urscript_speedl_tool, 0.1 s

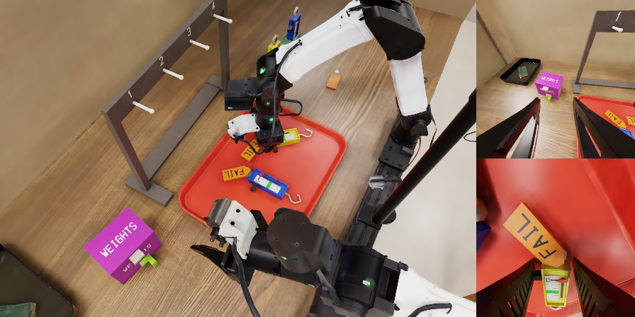R 72 778 516, 2 100 -2, -24 2 97, 53. L -54 550 182, -87 35 35, 37 0 93, 47. Camera 794, 0 86 51, 100 0 0

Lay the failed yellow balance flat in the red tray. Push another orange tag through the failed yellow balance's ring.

speedl(in_tool([0.015, 0.014, -0.066, -0.01, 0.14, 0.06]), a=5) # right
rq_move(109) # right
speedl(in_tool([0.000, 0.000, 0.000, 0.00, 0.00, 0.00]), a=5) # left
rq_move(126) # left
